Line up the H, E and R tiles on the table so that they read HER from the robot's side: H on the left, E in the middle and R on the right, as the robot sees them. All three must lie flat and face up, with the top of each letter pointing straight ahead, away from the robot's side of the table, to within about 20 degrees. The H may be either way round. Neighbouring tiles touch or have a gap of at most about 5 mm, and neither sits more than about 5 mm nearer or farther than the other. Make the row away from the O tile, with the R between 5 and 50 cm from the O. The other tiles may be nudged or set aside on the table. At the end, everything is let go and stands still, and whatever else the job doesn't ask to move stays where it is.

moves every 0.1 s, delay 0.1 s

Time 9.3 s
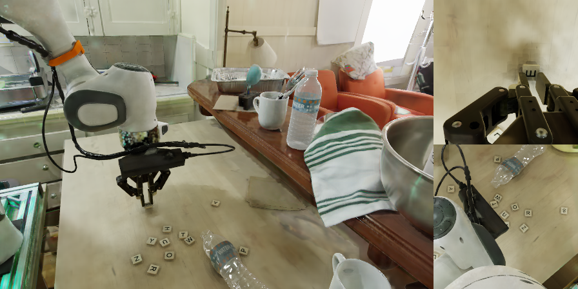C528 R458619388499600500410499457017e391464360

R504503501
R503501501
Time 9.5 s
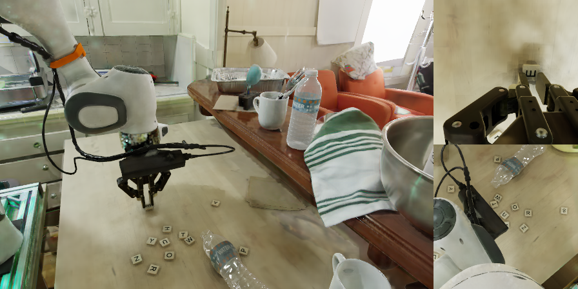C528 R458620388500600500410500457017e392465361

R503499501
R501498500
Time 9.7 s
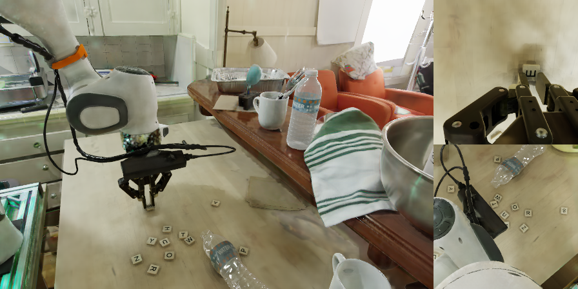C528 R459620388500600500410500457017e393465362

hold
hold
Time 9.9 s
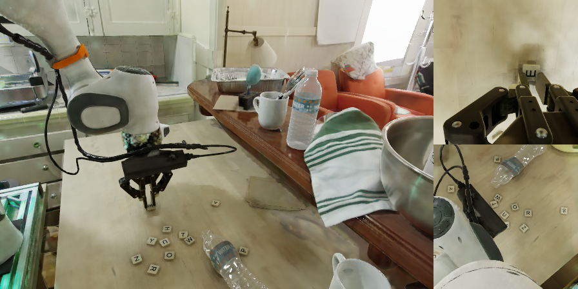C528 R460620388500600500410500457017e393465362

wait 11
R498499500
hold
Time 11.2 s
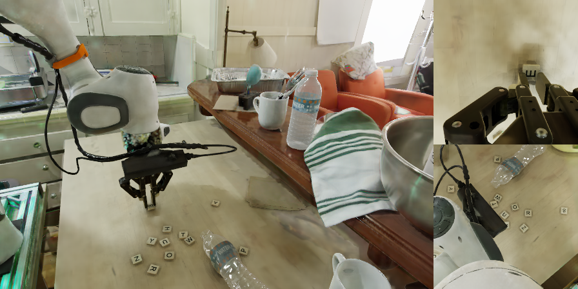C528 R460620388500600500410500457017e393465362

hold
hold
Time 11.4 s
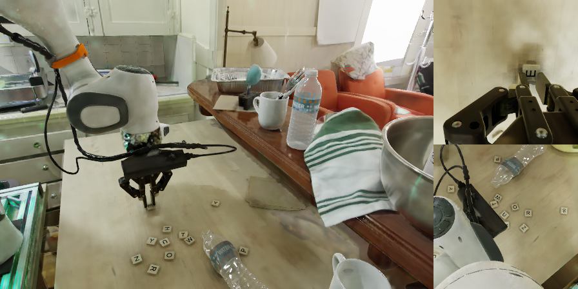C528 R459620388500600500410500457017e393465362

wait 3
R500502500
R500504500
R500504500
R501504500
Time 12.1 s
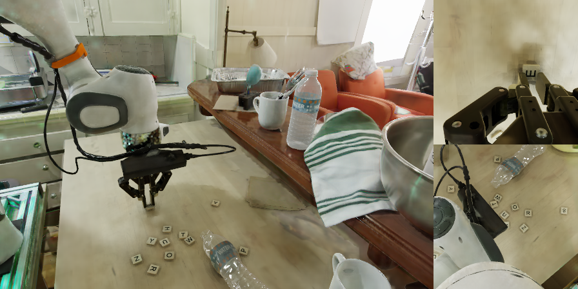C528 R459620388500600500410500457017e392465361

R502504500500500500524
R502504500500500500524
